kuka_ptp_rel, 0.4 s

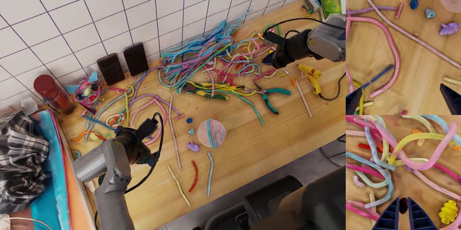R joints -45 -41 39 -61 115 -52 68, 508 -226 37, 34 26 -90, 59 -80 -1, 11. L joints -23 70 -24 -79 -82 -65 -17, 388 349 123, 18 -44 -88, -93 -37 0, 101. Camera 161 357 1073, 28 -13 -95, -43 -90 0

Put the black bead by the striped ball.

R: PTP_REL {A1 4.43, A2 -3.07, A3 2.75, A4 -23.42, A5 10.29, A6 -5.81, A7 18.63}
R: GRIP(0.0)
L: GRIP(101.9)
